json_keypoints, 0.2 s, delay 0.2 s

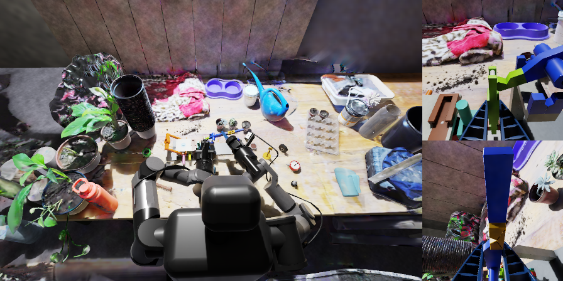R 527 -62 170, 86 47 -20, 0 -39 -92, 20. L 520 39 89, 97 0 -26, 0 -100 0, 12. Camera -89 27 1154, 51 -2 -86, -3 -100 1
{"right": {"points": [424.3, -118.4, 194.5, 527.5, -54.2, 188.8, 527.5, -69.9, 152.0]}, "left": {"points": [404.5, 38.6, 120.1, 520.5, 23.3, 88.8, 520.4, 55.0, 89.0]}}

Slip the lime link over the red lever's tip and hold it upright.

{"right": {"points": [424.8, -109.9, 194.5, 527.9, -49.6, 179.8, 528.0, -57.4, 161.4]}, "left": {"points": [404.3, 38.8, 119.2, 520.2, 29.5, 87.6, 520.0, 49.5, 87.5]}}
